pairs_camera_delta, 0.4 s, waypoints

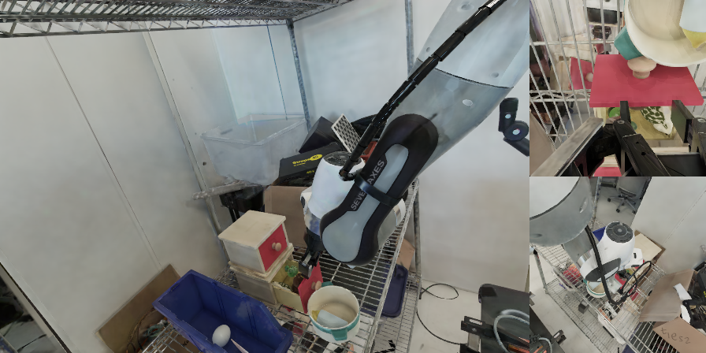R 120 244 687, -8 81 57, -56 44 -70, 44. Camera 615, -25 -90 -36

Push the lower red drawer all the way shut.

position x=+20 y=+27 z=+1 rotation rx=+1.2 ry=-1.6 rz=+1.9 grip=-1
